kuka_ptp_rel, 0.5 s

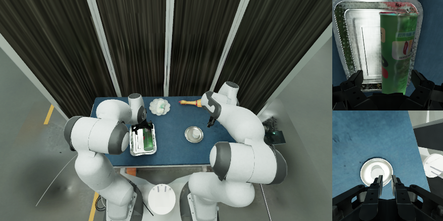R joints -5 -14 -5 -142 7 118 53, 398 -295 220, -15 15 -98, -91 35 20, 17. L joints -30 3 17 -146 -13 136 -56, 387 142 94, -23 -10 -97, 17 -98 6, 85. Camera -167 -4 1185, 57 -1 -82, 2 -100 2

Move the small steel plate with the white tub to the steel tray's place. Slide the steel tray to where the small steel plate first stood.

R: PTP_REL {A1 -2.76, A2 21.53, A3 -2.93, A4 13.62, A5 9.67, A6 -2.20, A7 4.05}
R: GRIP(17.3)
L: PTP_REL {A1 9.65, A2 -4.78, A3 10.86, A4 -8.32, A5 -18.77, A6 4.15, A7 36.86}
L: GRIP(21.4)
